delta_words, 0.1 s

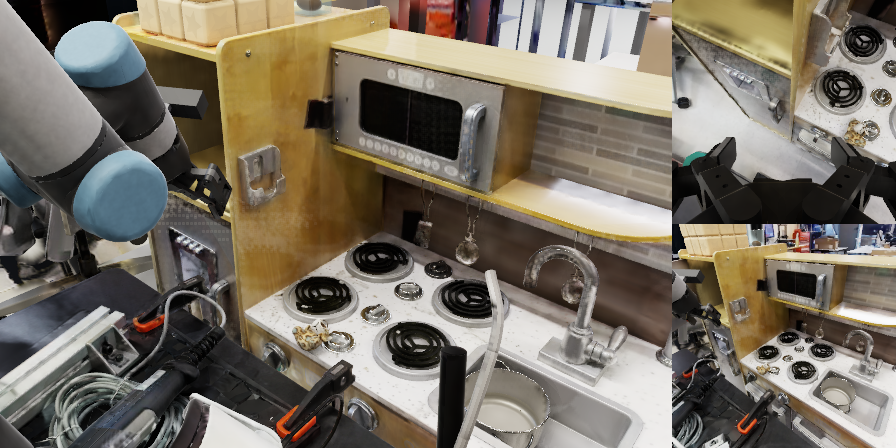R -205 397 761, 11 86 50, 97 2 -24, 85. Camera 656, 0 49 87, 100 0 0

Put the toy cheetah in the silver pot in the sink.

R right 104 down 39 near 19 tipnear 9 cw 13 tipleft 3 open 1
